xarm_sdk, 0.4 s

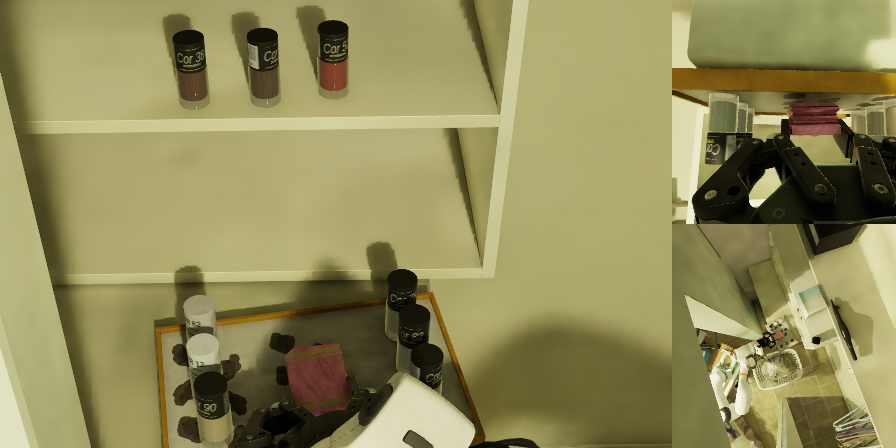R 603 -310 856, 75 -49 -44, 54 84 -3, 48. Camera 169 65 1504, 57 -52 -63, -68 -74 -1
arm.set_servo_cartesian([602.7, -310.0, 856.0, -176.5, 63.7, 150.5])
arm.set_gripper_position(470)

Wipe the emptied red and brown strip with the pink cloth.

arm.set_servo_cartesian([598.5, -303.6, 860.0, -179.7, 64.8, 148.1])
arm.set_gripper_position(84)
